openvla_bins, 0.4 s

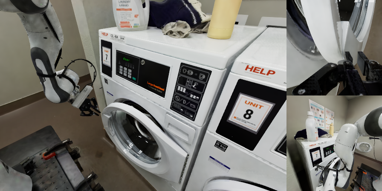R -288 111 876, 58 59 55, -39 80 -45, 12. Camera 144, -2 -82 -57

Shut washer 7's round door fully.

142 136 144 132 129 125 0
